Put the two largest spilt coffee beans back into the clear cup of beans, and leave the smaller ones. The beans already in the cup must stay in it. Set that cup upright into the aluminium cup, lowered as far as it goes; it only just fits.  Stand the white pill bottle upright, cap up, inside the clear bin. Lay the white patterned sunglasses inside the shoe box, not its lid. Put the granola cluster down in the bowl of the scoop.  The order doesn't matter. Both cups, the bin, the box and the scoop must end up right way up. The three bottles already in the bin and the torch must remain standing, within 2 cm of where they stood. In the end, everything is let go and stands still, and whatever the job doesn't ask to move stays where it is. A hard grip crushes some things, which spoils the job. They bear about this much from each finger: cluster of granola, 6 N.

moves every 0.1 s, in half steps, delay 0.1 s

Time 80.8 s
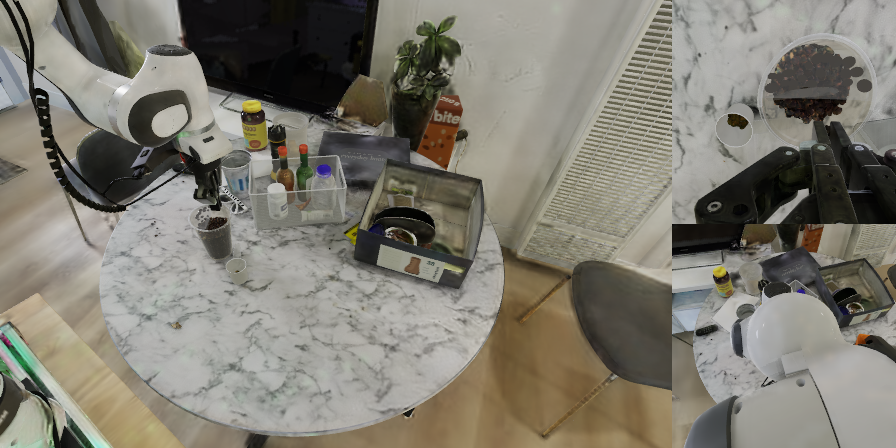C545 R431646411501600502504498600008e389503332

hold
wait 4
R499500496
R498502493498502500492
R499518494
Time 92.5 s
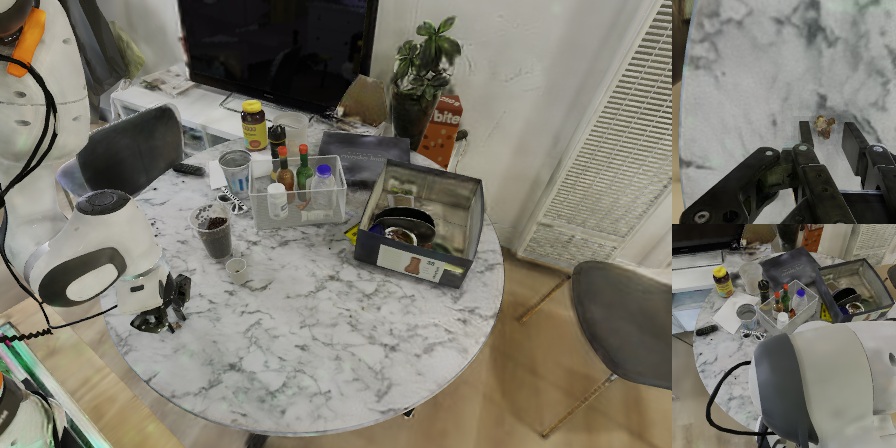C545 R414681355502600501547498588028e407514342

R498514501
R498512501
R498508500
R498504500
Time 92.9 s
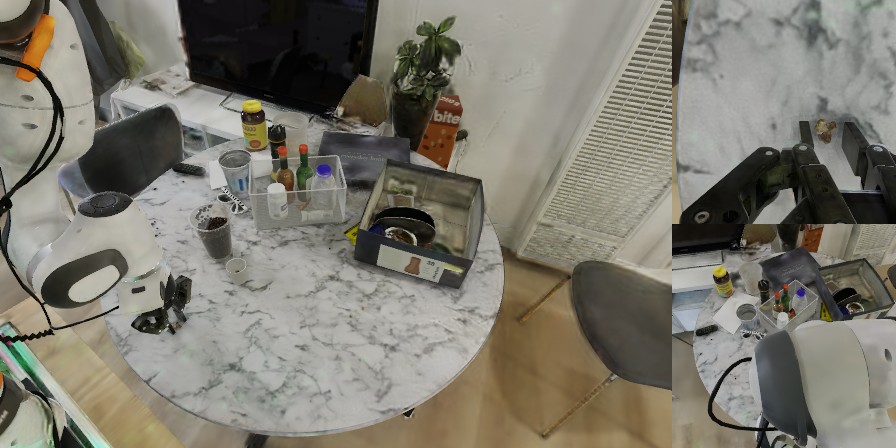C545 R414683355502600501547498588028e408515343

hold
hold
hold
hold
R500498500500498500488
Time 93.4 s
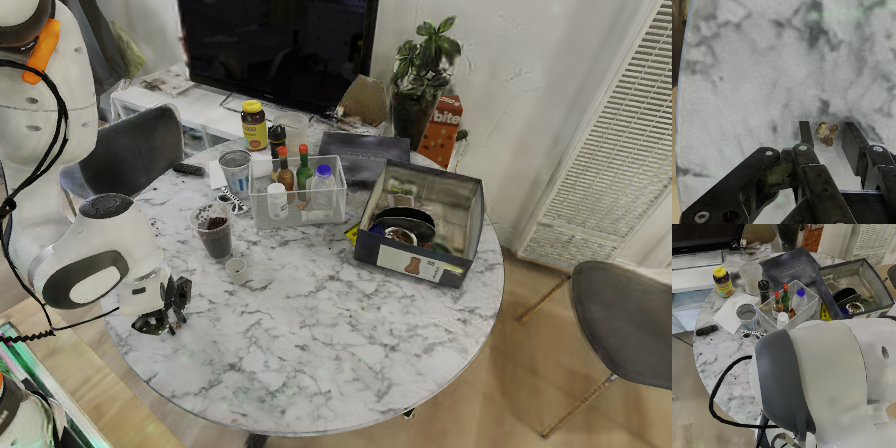C545 R414683355502600501548499588028e408516343

R500498500500498500488
R502498500500500500491
hold
hold
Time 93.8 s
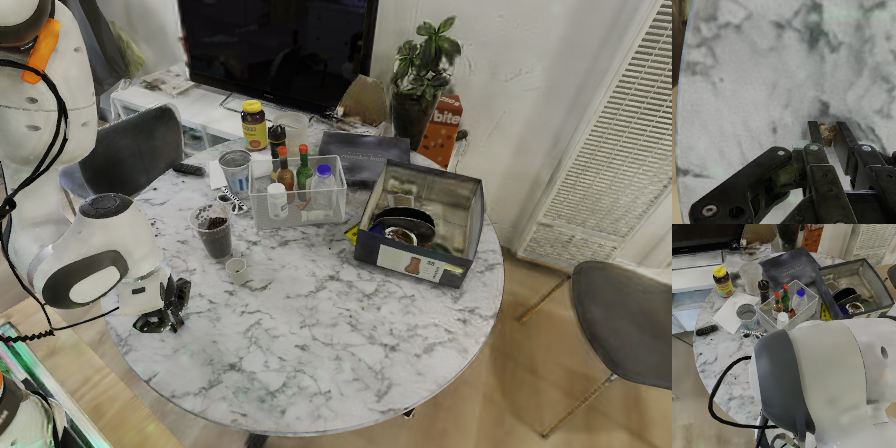C545 R414683355502600501547499588016e408515343

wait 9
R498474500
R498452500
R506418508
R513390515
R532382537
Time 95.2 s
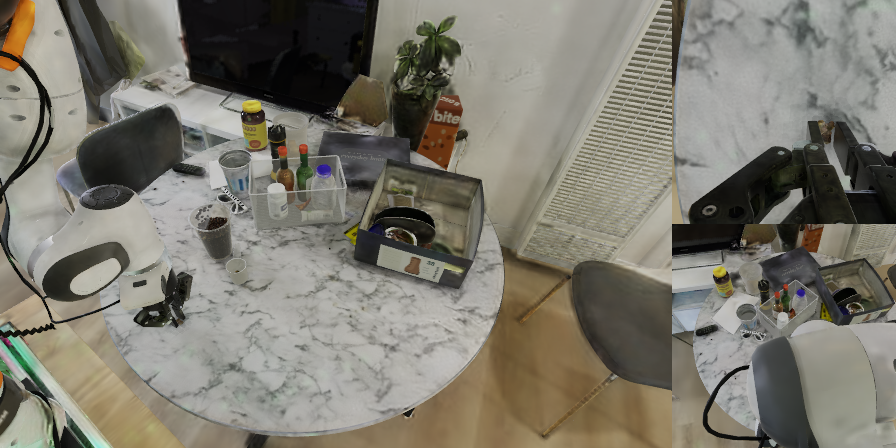C545 R416678357502600501548499588016e404511338

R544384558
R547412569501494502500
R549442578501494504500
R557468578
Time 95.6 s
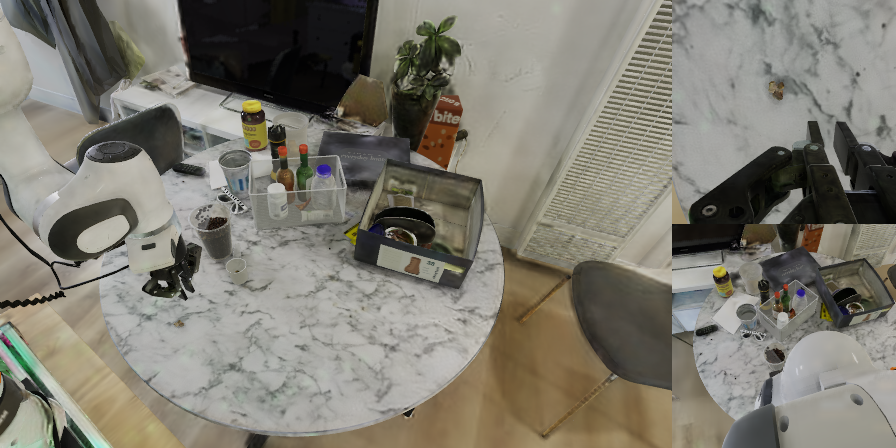C545 R423663365502600501547498588016e393500325

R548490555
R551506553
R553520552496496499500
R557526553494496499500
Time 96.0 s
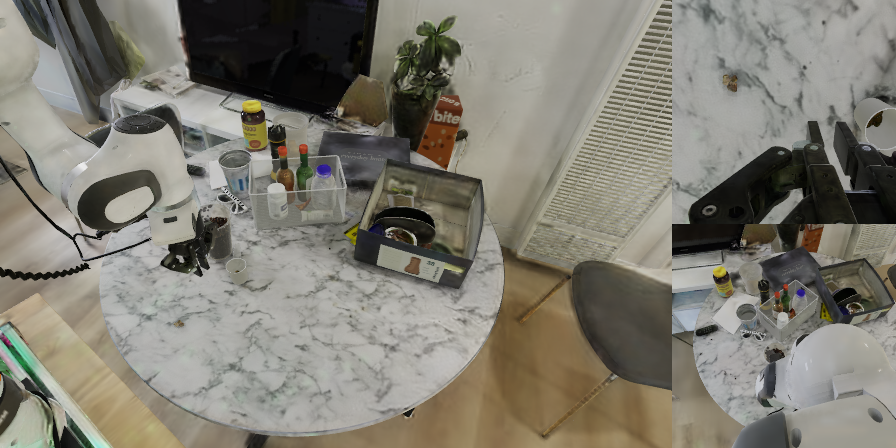C545 R429658375501600503548497588016e393499323

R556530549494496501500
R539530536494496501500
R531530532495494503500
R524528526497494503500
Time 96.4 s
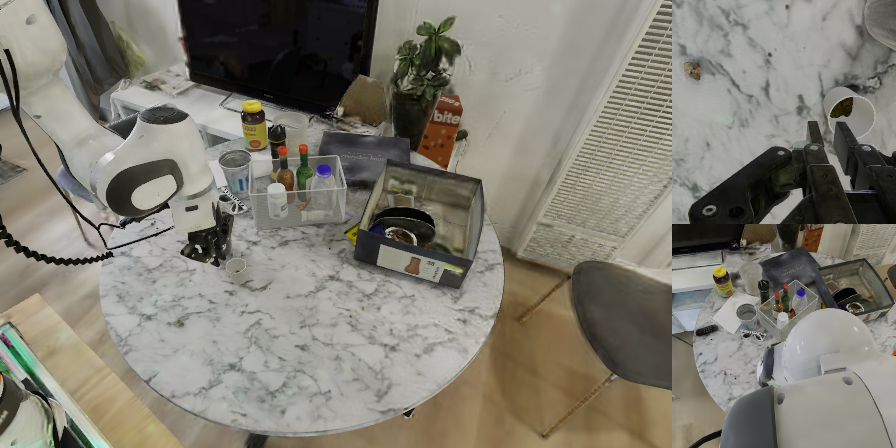C545 R436659382503600502548497588016e394502328

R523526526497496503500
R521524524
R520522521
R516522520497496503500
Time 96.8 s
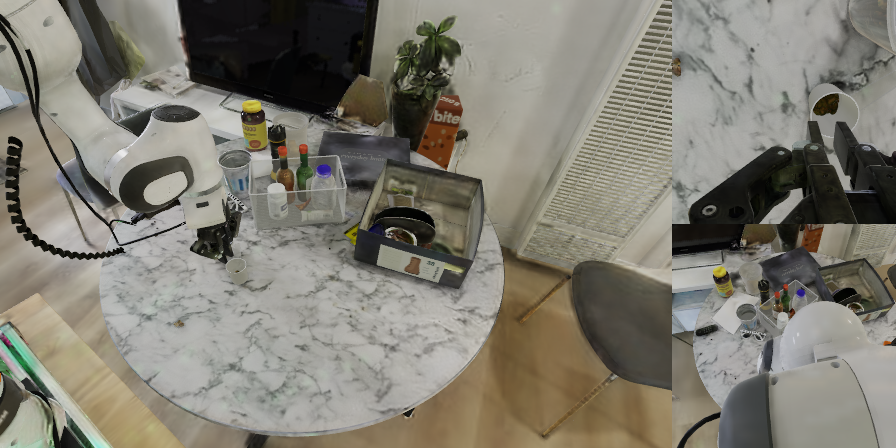C545 R439660385503600502548497588016e395503331

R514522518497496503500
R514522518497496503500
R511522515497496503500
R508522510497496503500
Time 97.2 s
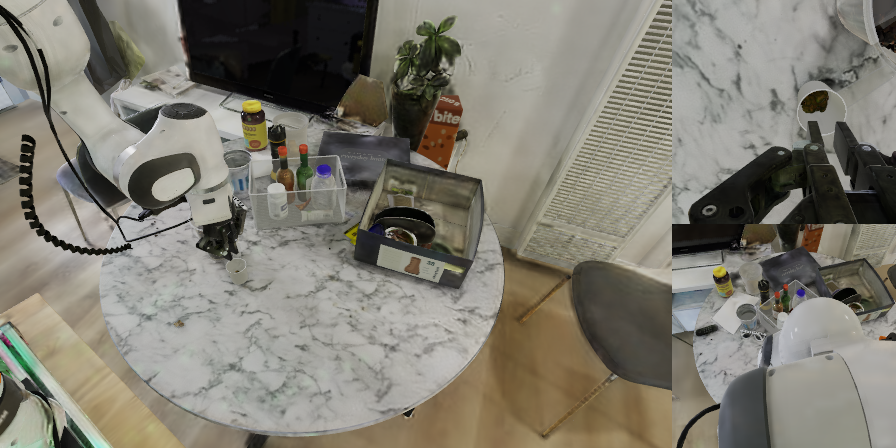C545 R441661387503600502548497588016e396505333

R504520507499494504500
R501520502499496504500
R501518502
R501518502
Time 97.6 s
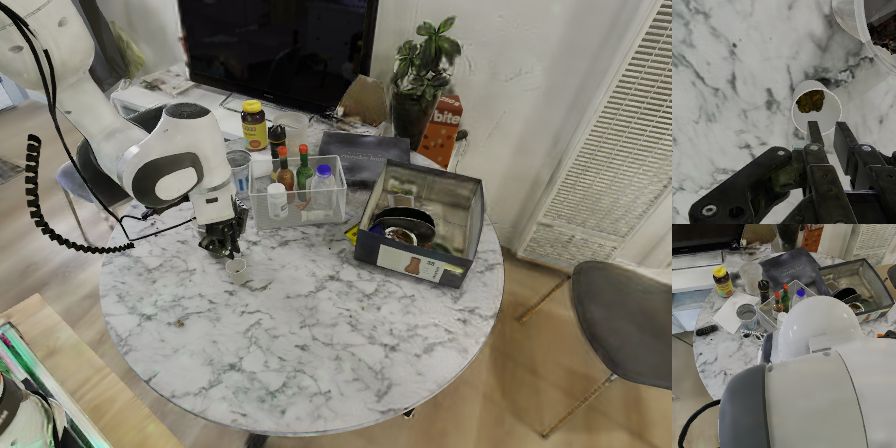C545 R442661388503600501548497588016e396505334

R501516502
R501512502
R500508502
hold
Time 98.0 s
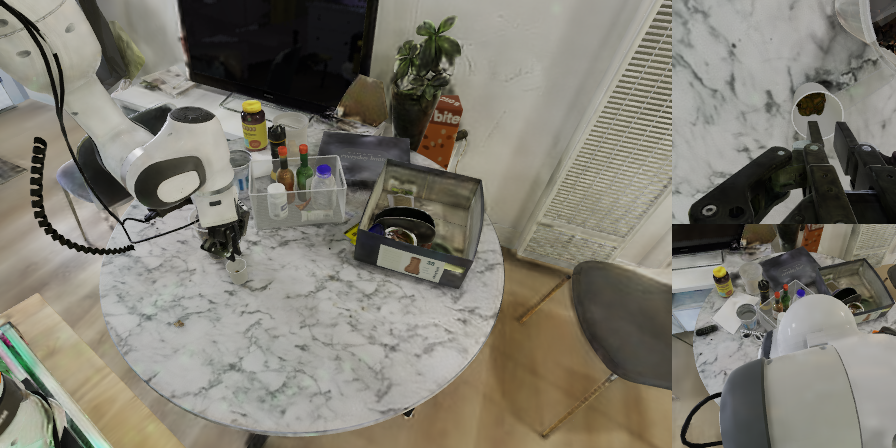C545 R442664388501600501547498588016e397506336

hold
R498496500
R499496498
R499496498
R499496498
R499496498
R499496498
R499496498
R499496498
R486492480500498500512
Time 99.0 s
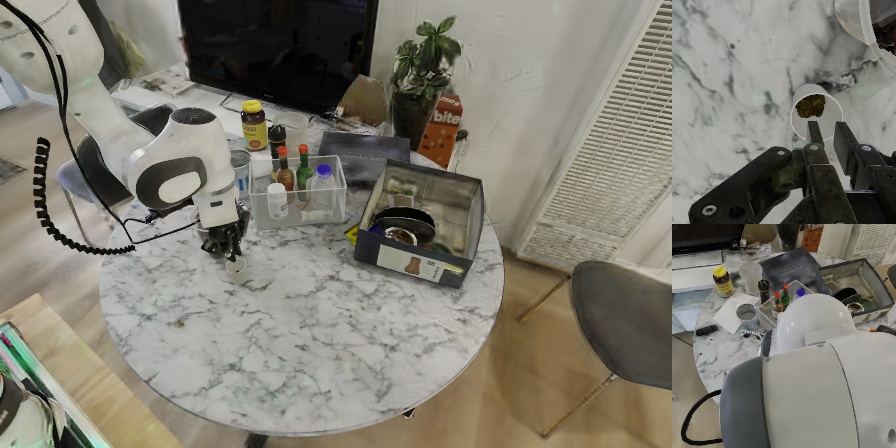C545 R442664389501600501546499589016e397507336

R474490461500496500512
R459486439500494500509
R448482424500492498500
R446478417503492497500
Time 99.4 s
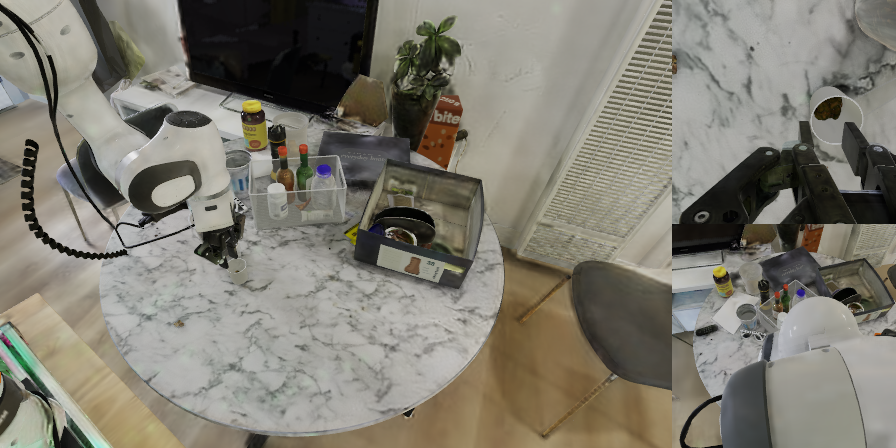C545 R439664384500600500546501589028e396505334

R443480414503490497500
R441484414503488497500
R443488414503488497500
R456490436505490495500
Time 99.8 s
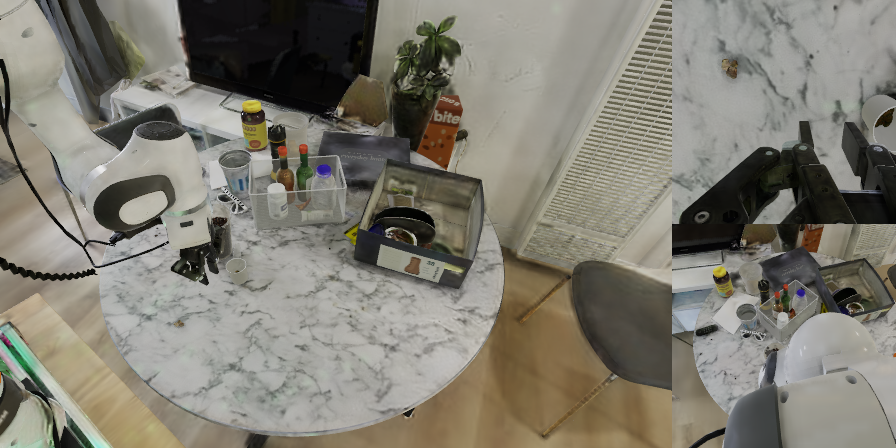C545 R431663371499600499543502590028e394501327

R461502441505490495500
R464510446505490495500
R467516451505492497500
R474518455503494497500
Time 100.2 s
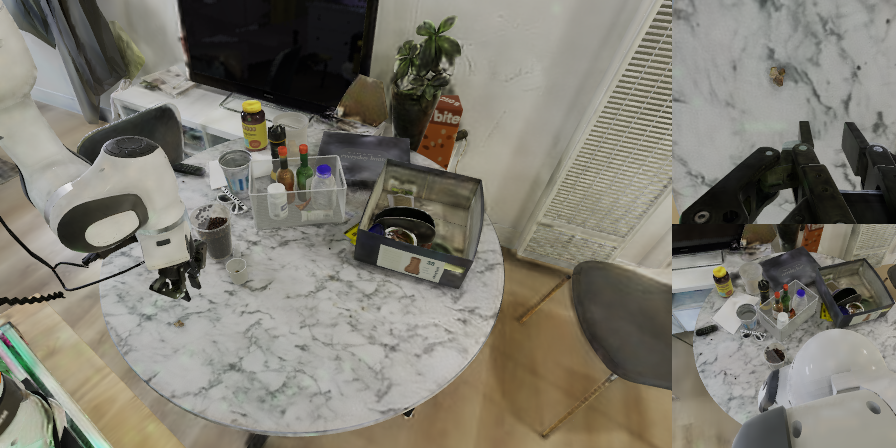C545 R424664362499600499539501592028e393499323

R489512470503496495500
R496516481503496495500
R501522488501496494500
R502528490501496496500
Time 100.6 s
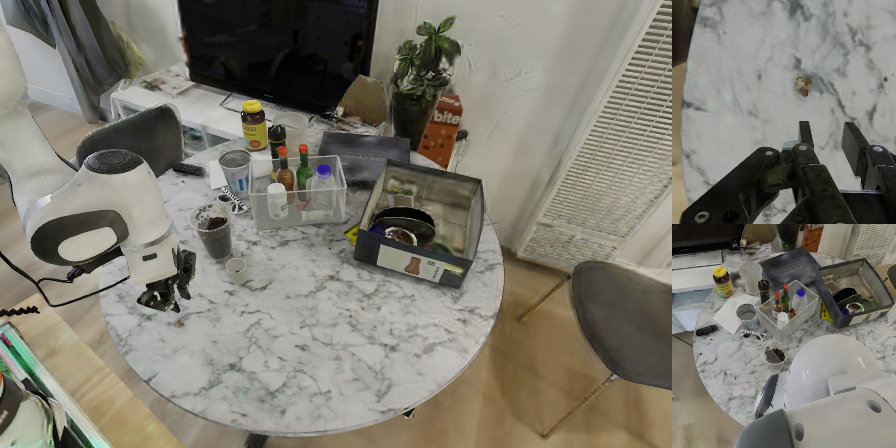C545 R420665358499600500538500593028e394499323

R502530490
R502530490
R502530492
R501530494
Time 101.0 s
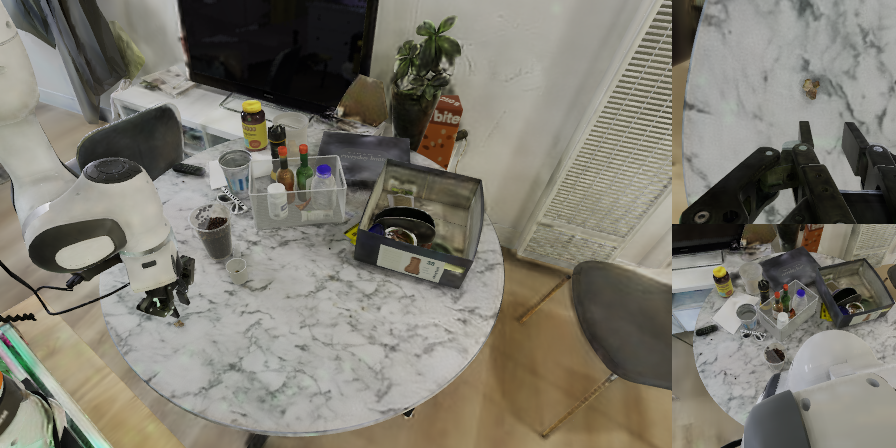C545 R420668356499600500537500593028e397501326

R501526496
R502520500
R503516503
R505510505
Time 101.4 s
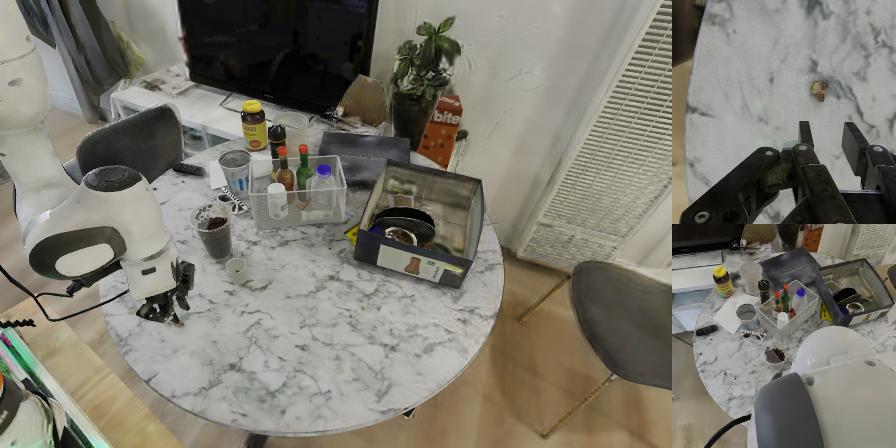C545 R419671355499600500537500593028e400503328

R504508507
R504508507
R503508505
R503508505
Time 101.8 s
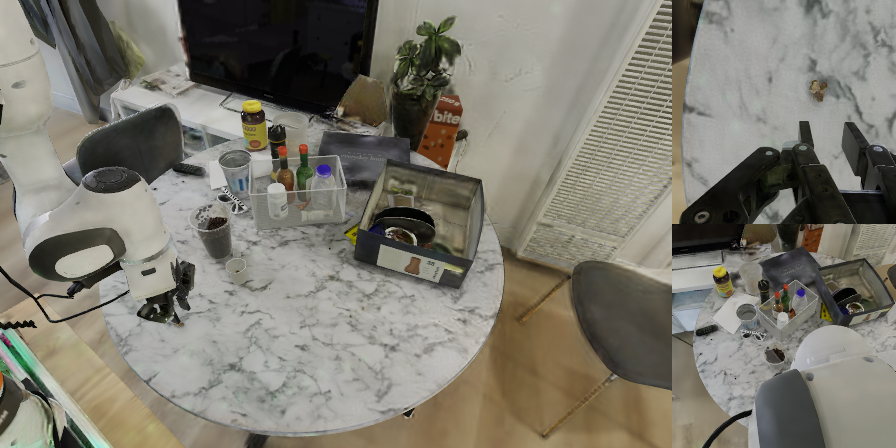C545 R420671355500600500537499593028e401503329

R501506502
R501502502
hold
hold
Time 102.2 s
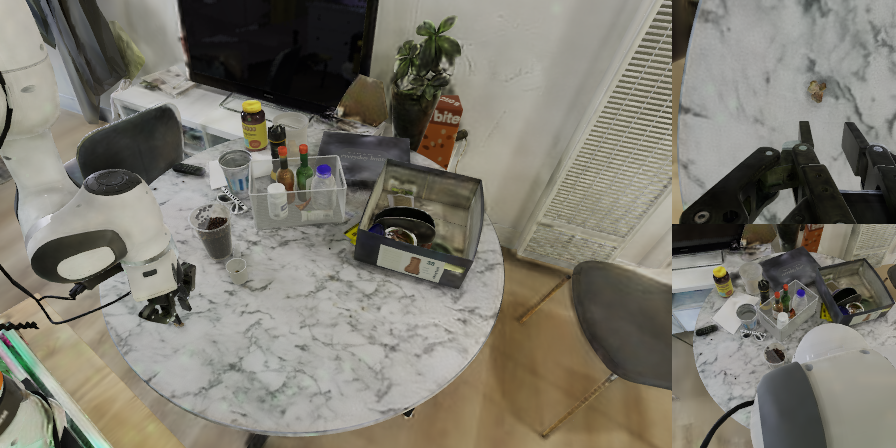C545 R420672355501600501537499593028e402504330

hold
hold
hold
R487500503
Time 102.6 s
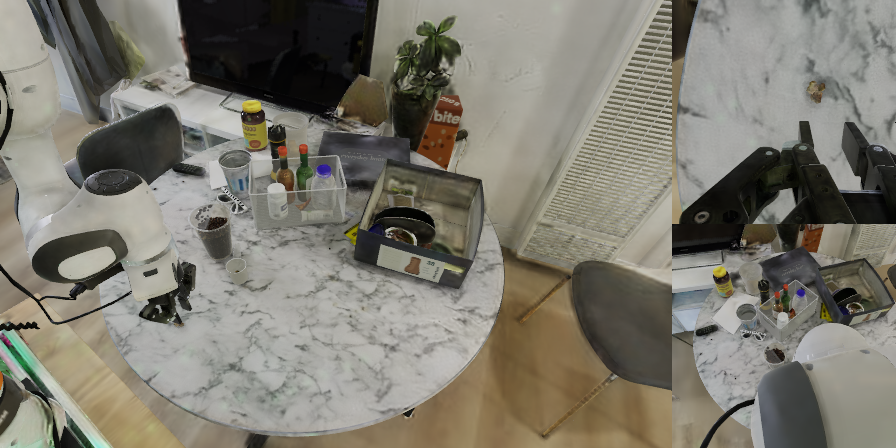C545 R420672355501600501536499593028e402505330

R474504506
R469520507500502498500
R470534505
R475542500498508500500
R480542497498508500500
